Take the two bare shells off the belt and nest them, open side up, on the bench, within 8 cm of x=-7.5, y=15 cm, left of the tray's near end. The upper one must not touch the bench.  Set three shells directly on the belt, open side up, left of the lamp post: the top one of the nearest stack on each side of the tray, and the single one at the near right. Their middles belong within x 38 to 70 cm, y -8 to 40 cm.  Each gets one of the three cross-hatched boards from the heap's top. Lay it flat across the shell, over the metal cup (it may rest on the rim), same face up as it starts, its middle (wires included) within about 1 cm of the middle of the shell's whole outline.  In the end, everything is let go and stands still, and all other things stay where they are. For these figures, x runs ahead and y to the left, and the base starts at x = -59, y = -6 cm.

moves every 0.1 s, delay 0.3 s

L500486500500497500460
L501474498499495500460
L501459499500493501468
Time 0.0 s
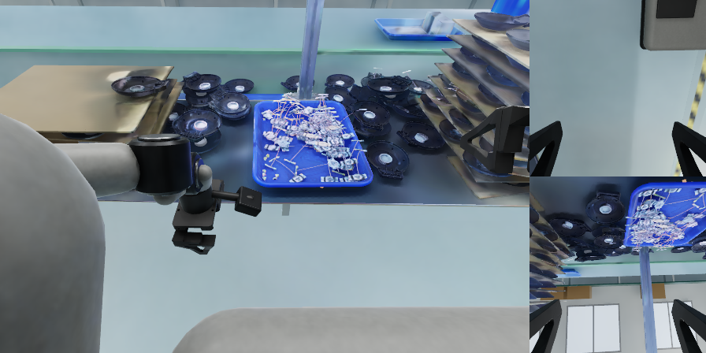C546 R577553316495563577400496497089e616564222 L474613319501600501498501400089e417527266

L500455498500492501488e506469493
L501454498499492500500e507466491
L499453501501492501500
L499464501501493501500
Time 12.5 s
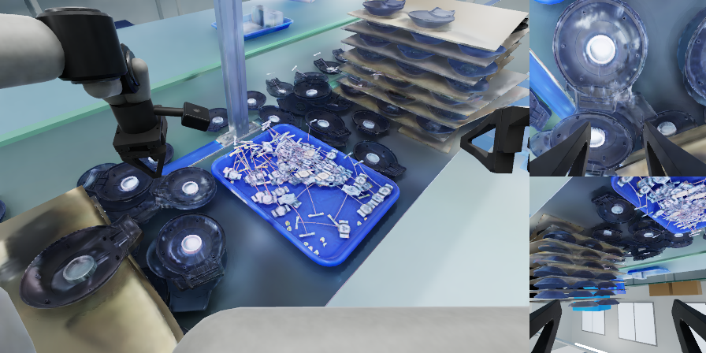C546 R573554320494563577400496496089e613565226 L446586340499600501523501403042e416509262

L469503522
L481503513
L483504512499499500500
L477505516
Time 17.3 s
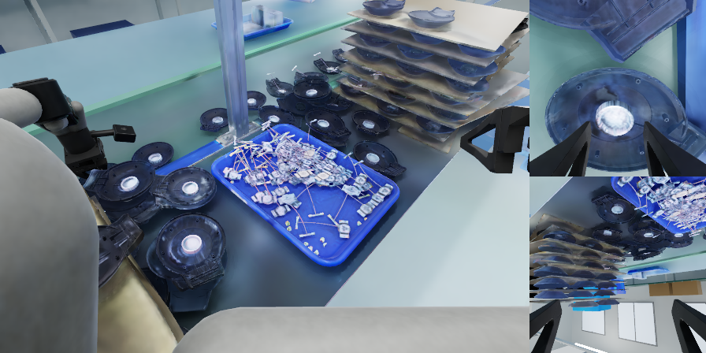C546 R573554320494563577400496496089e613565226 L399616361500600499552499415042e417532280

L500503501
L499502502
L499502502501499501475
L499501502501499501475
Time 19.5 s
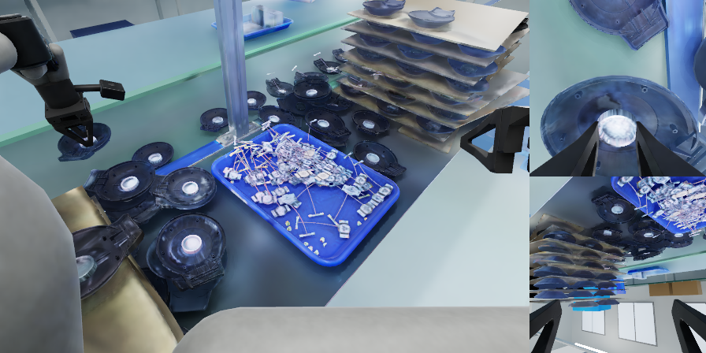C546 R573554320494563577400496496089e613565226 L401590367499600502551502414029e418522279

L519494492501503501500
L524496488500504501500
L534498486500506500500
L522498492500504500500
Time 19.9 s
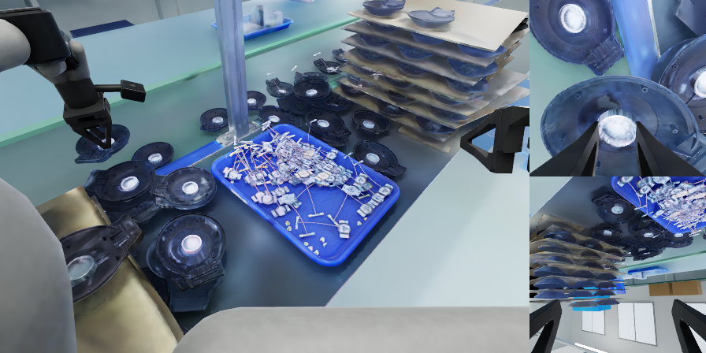C546 R573554320494563577400496496089e613565226 L413589361500600500545500411029e417518274

L520497489500503500500
L523498484500504500500
L532499481500506500500
L520497489501504500500
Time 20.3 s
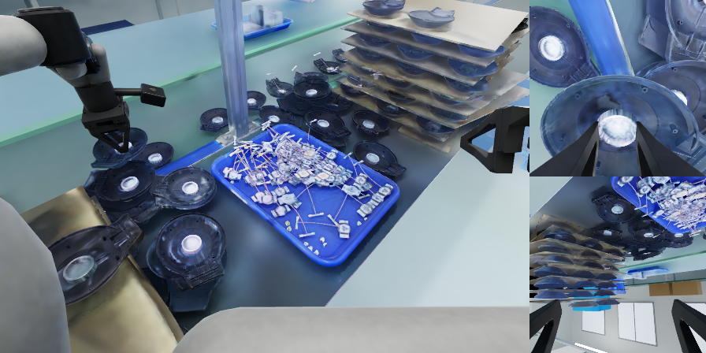C546 R573554320494563577400496496089e613565226 L424589358500600500539500408029e417516272

L518497487501504500500
L520499482501504501500
L529500476500506500500
L519499486500504500500
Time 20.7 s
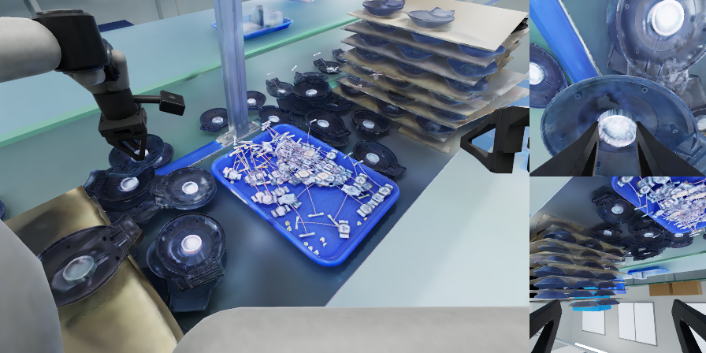C546 R573554320494563577400496496089e613565226 L435588351500600500532500405029e417514269

L516498485500503500500
L519499480500504500500
L528501474500506500500
L517499485501504500500
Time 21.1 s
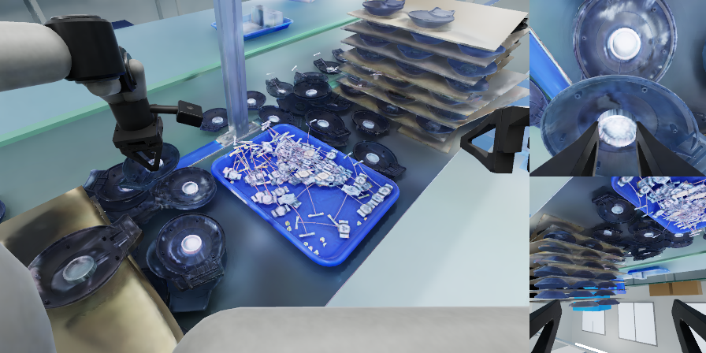C546 R573554320494563577400496496089e613565226 L444589345500600500526500404029e416512266

L517499485500504500500
L520500481500504500500
L528501474500506500500
L518500483500504500500
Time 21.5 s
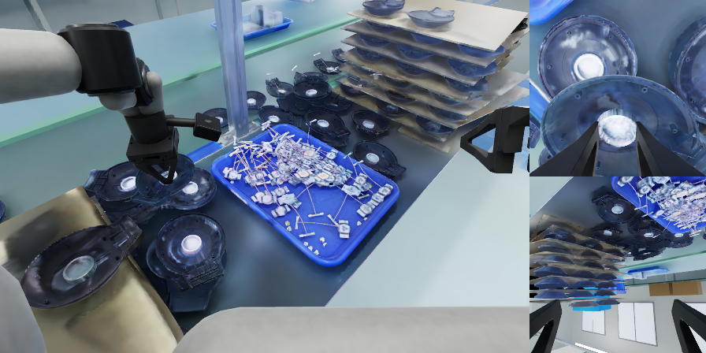C546 R576554316495563577400496497089e614565221 L456589334500600500519500402029e419511261

L518499484500504500500
L521500481501504501500
L529501474500507500500
L519500484500505500500e507491501
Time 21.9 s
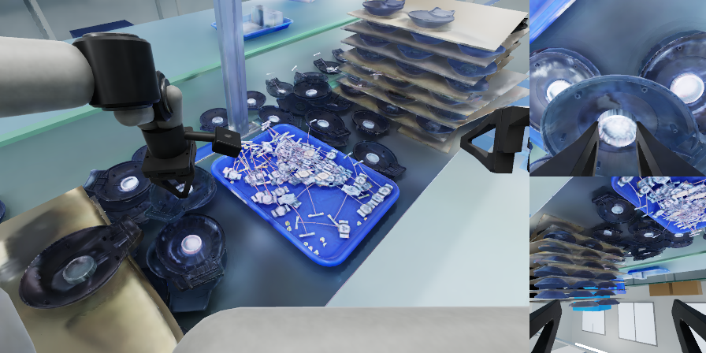C546 R576554316495563577400496497089e614565221 L465590326500600500512500401029e419510260

L519500485500504500500e509489502
L523497484501505500500
L531498478501507500500
L520500484500505500500
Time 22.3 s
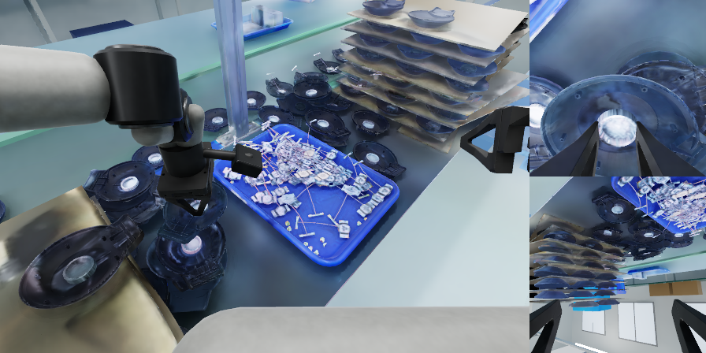C546 R576554316495563577400496497089e614565221 L473591316500600499507499400029e421509260

L519501483500505500500e509492506
L523501480500505500500e512490509
L530499477501507500500
L520499486501505500500
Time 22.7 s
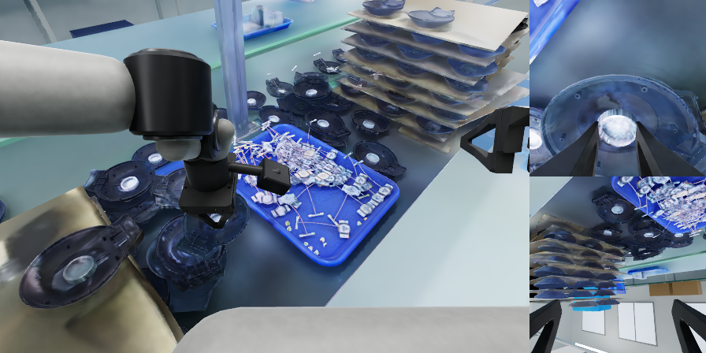C546 R576554316495563577400496497089e614565221 L482591310500600500500500400029e423507263

L520500484500505500500
L523501481500505500500e516494518
L531502473499508499500e521493523
L521499485500506500500
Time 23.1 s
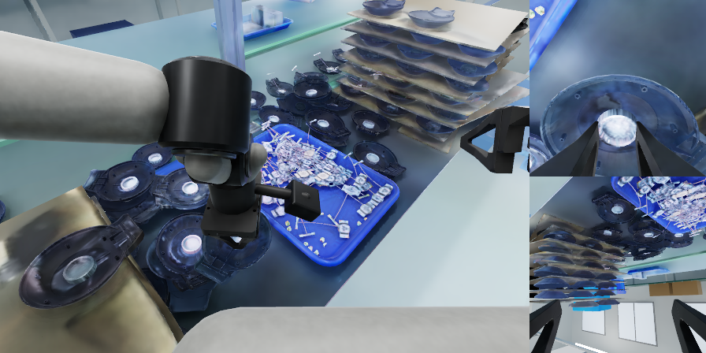C546 R576554316495563577400496497089e614565221 L491591302500600500493500400029e427505268

L520506487501505500500
L522513483501505500500
L526517476498506500500e530499527
L515524487499504500500e527495517
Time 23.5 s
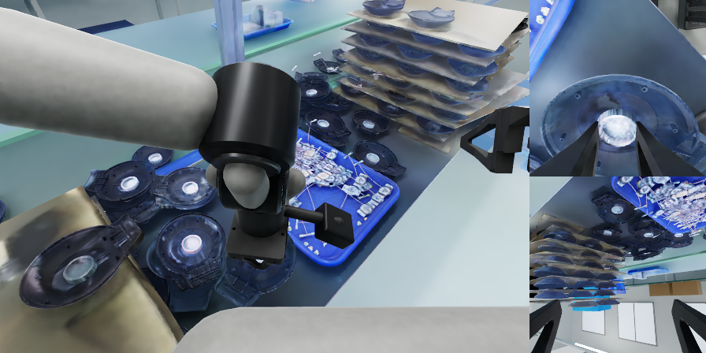C546 R576554316495563577400496497089e614565221 L500592295499600501487501401029e434505277

L506528499
L501529503
L503521500
L504517500e508504507
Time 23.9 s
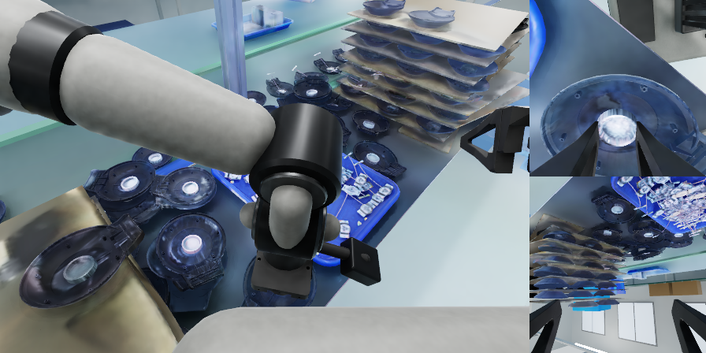C546 R576554316495563577400496497089e614565221 L506601289499600501481501402029e442507286

L503516500e509501505
L501514500
L502508501
L502507500
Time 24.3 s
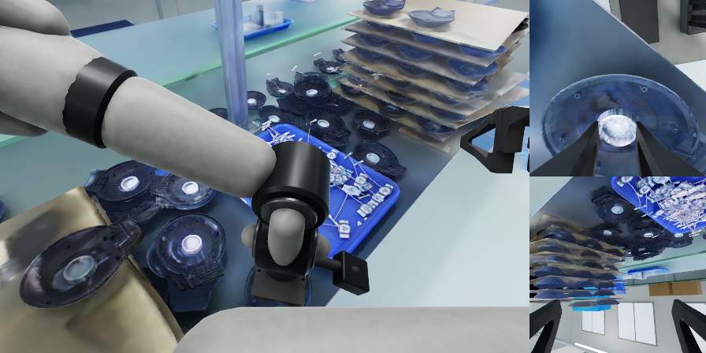C546 R576554316495563577400496497089e614565221 L506609289499600500481500402029e444511289

L502508499
L502508499e506498502
L502507499e507496501
L502505501
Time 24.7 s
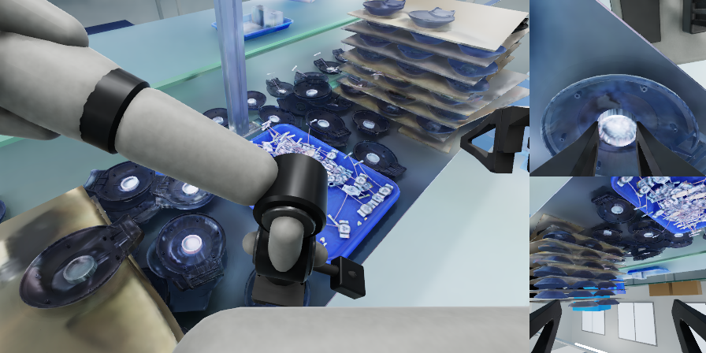C546 R576554316495563577400496497089e614565221 L506612289499600501481500402029e446512291

L502505501
L501504499
L501503498
L501504499
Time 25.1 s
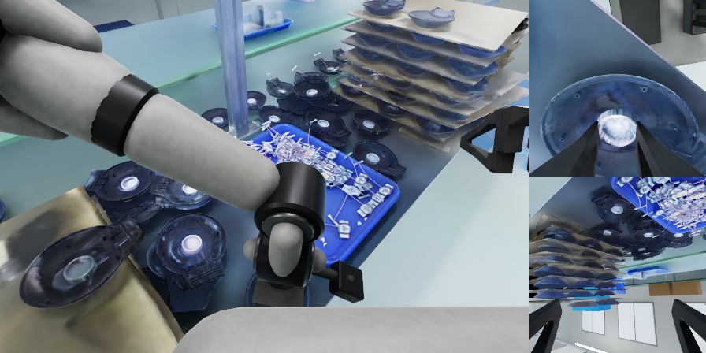C546 R576554316495563577400496497089e614565221 L507614290499600501480501402029e447512292

L501503499499499499514e504496500
L502502500499500499514e504495499
L501500501500500500510
hold
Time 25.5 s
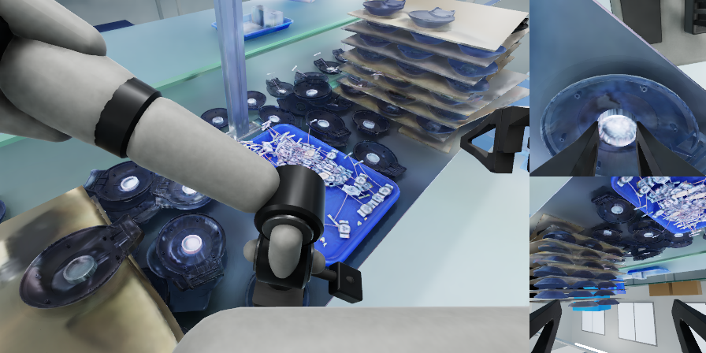C546 R576554316495563577400496497089e614565221 L507616289500600500481500402032e448513292

hold
hold
hold
hold
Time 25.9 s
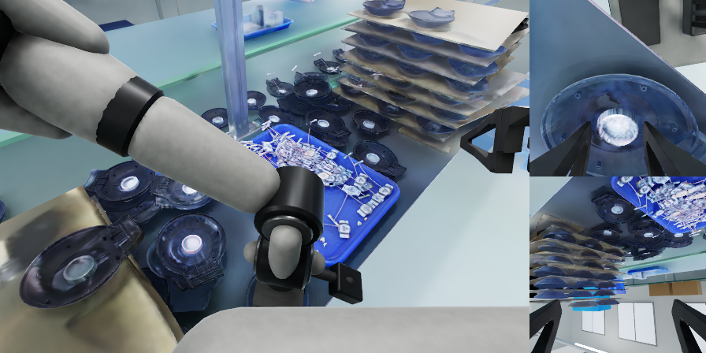C546 R576554316495563577400496497089e614565221 L507616289499600500481500402041e448511291

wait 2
L500483500500496500500
L500466500500493500500
L497450504501489500500
L490446506501487501500
L480457510501484501500e480468456
L471470514501482501500e479476456
L466483516501482500500
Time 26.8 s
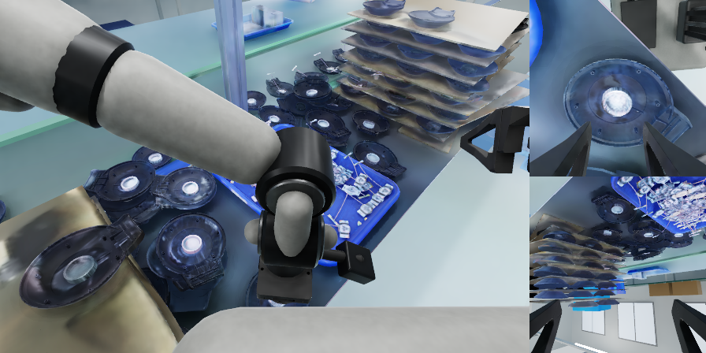C546 R576554316495563577400496497089e614565221 L507599289501600499495499400041e444503282

L465490517500483500500
L469495513500486501500
L469496513500487501500
L467496513499486501500e491496475
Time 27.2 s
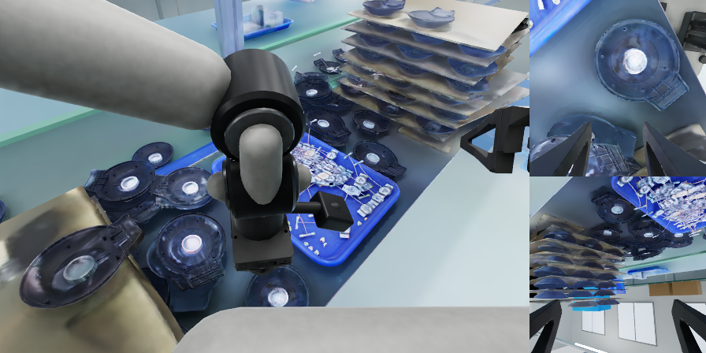C546 R576554316495563577400496497089e614565221 L496590295501600501518500402041e437495268

L468496514500486501500e494496478
L474495513501488501500
L477496510500490500500
L478497509499491500500
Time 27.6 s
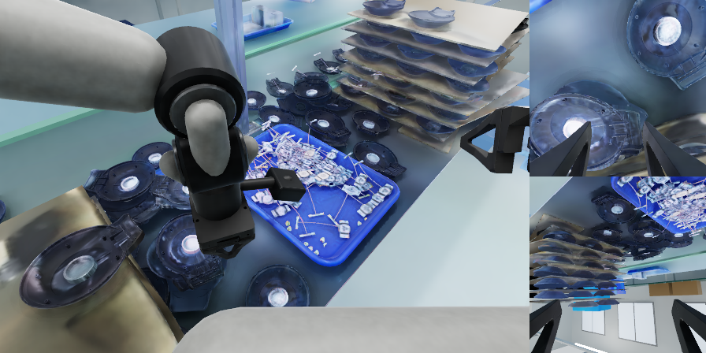C546 R576554316495563577400496497089e614565221 L483589300500600500536500407041e432495260

L481497506499492501500
L486498504500494501500
L489499503500495500500
L489499502499496500500
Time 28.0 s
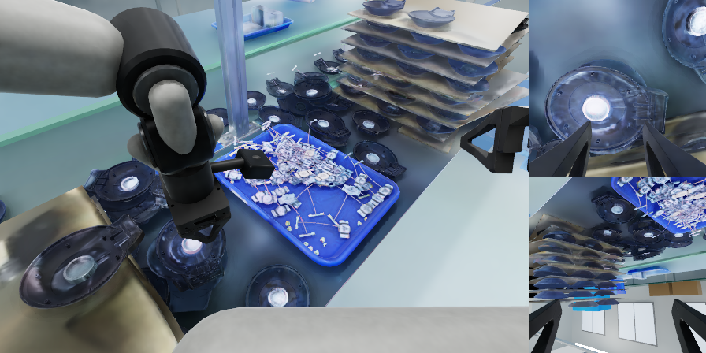C546 R576554316495563577400496497089e614565221 L476587305501600501547501412041e430495255

L490499502499496501500
L492500501499497501500
L493500501
L493500501500498501500e502497496
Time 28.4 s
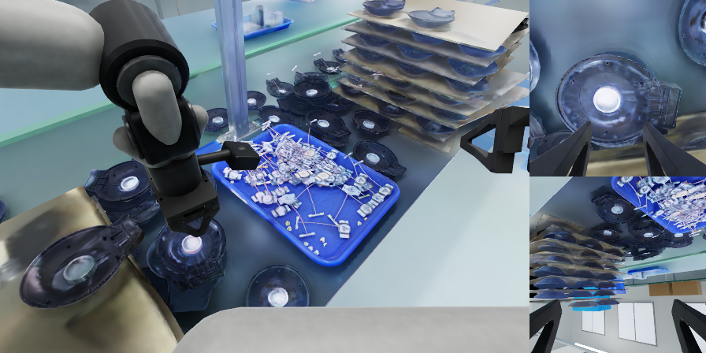C546 R576554316495563577400496497089e614565221 L473586306501600501552500414041e429495254

L492499501500497501500e502497496
L494498501
L498499501499499499500
hold
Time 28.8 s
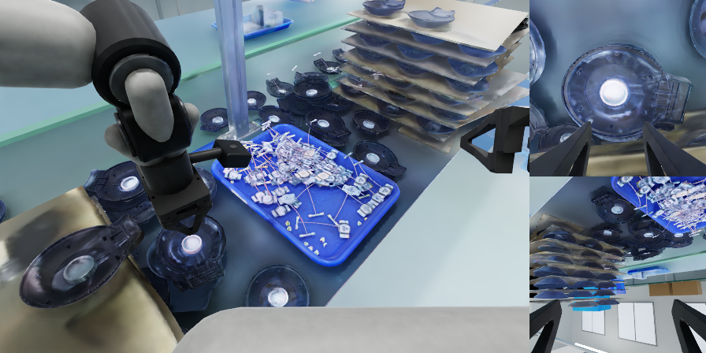C546 R576554316495563577400496497089e614565221 L470587307499600501555501417041e429495253

hold
hold
hold
L500514500500501500500
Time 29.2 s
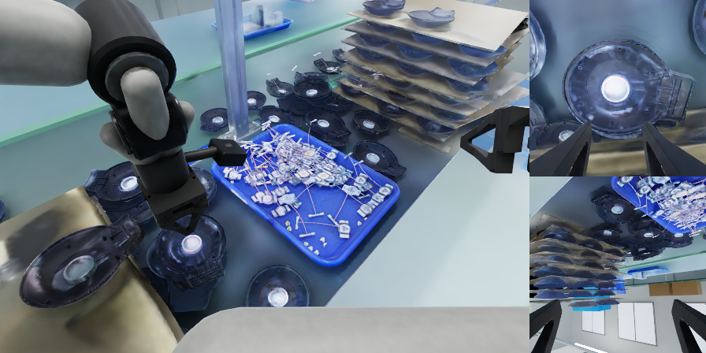C546 R576554316495563577400496497089e614565221 L469586307500600500556500417041e429495253

L500525501501503500500
L499528500500503501500
L499523499
L500518501500502501500
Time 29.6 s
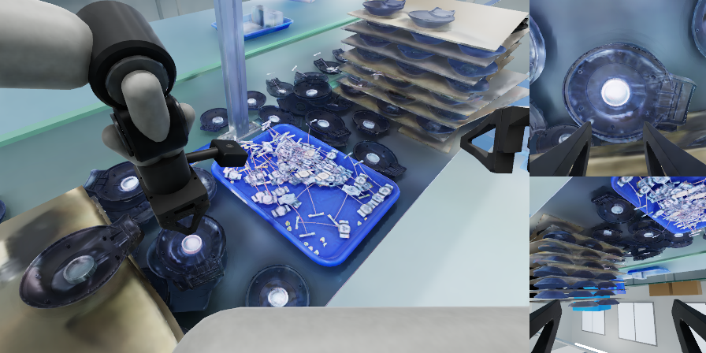C546 R576554316495563577400496497089e614565221 L470590307501600501554500416041e429496254

L499516500
L499511500
L499509500
L499509501
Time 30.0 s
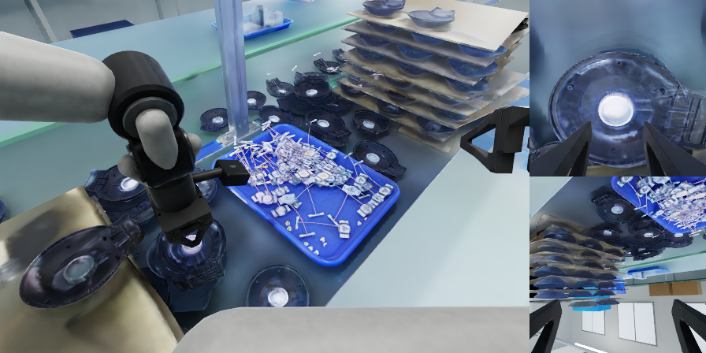C546 R576554316495563577400496497089e614565221 L470597307500600500552499415041e429498258

L499509500
L499508499
L499507499
L499507500
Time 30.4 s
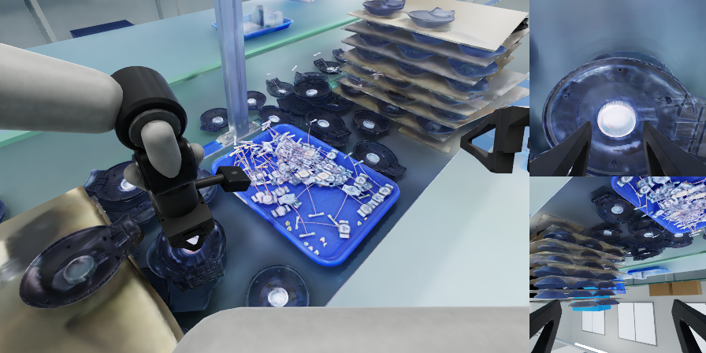C546 R576554316495563577400496497089e614565221 L470600307500600500552500415041e429500261

L499505500
L499505500
L499505499
L499504499501501500476
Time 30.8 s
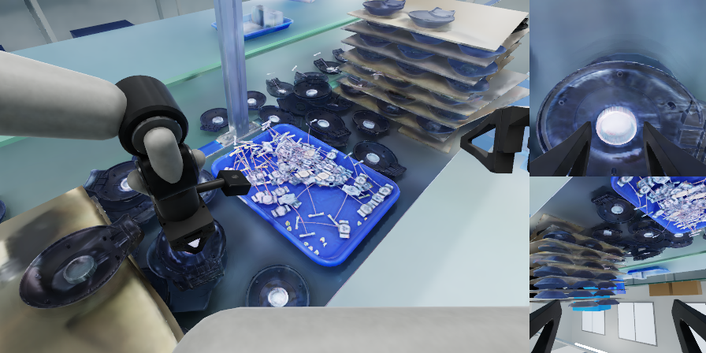C546 R576554316495563577400496497089e614565221 L470602307500600500552500415041e429500262

L499502500500501500476
L499501499500500500487
L500501499500500501487
L500501499500500501487
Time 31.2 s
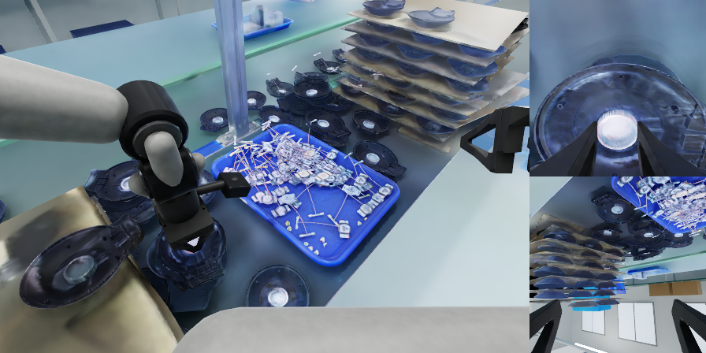C546 R576554316495563577400496497089e614565221 L470603308500600500552500414031e429501262

hold
hold
hold
hold
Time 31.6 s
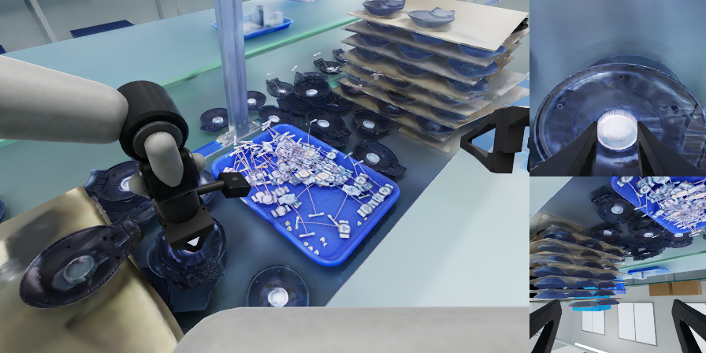C546 R576554316495563577400496497089e614565221 L470603308500600501551500414031e429501262

L499483500500500500504
L499466501
L489459515
L478462532
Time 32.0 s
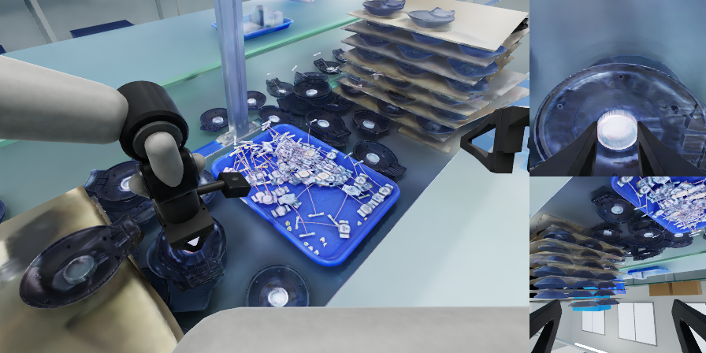C546 R576554316495563577400496497089e614565221 L470603307500600500551500414031e429500261

L471478534
L474490531501498500500
L478497528
L488498518
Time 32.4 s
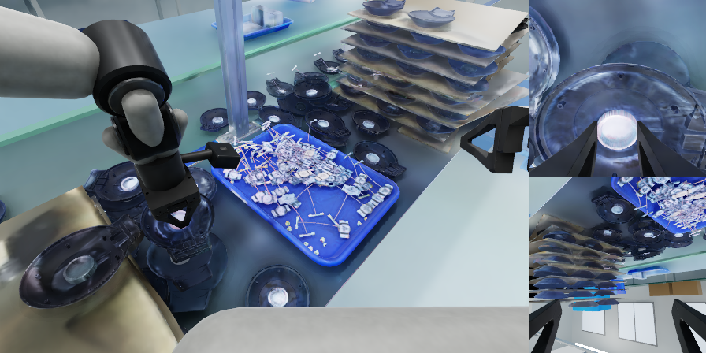C546 R576554316495563577400496497089e614565221 L464590314500600500551500414031e429496256

L489498519
L485498525500500499500
L478497532
L489497519
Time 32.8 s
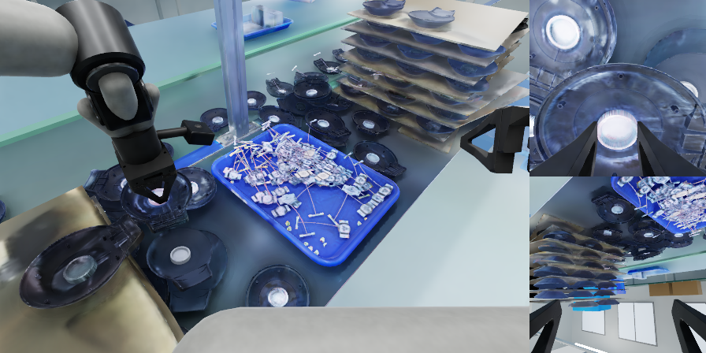C546 R576554316495563577400496497089e614565221 L455589323499600500553501415031e429497257

L489498518
L484498524
L476497530500499500500
L487498517
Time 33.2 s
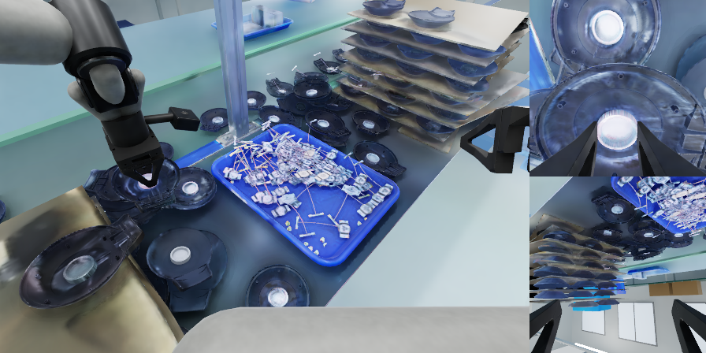C546 R576554316495563577400496497089e614565221 L448589332499600500554501416031e430498261

L487499515e497507507
L480499519e496509508
L470500523
L481500512
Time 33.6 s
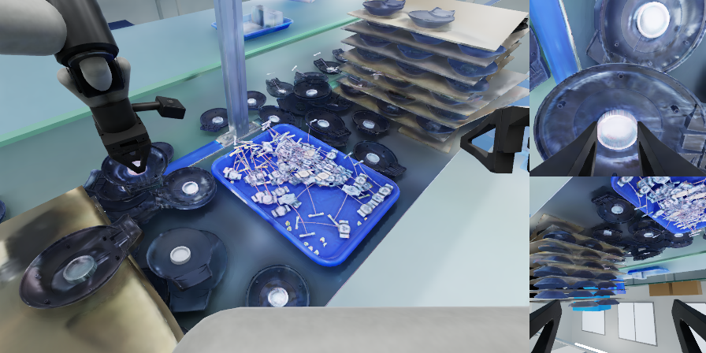C546 R576554316495563577400496497089e614565221 L440589341499600500554501416031e431500265

L483500510500499499500
L478499513
L465499515
L478501507
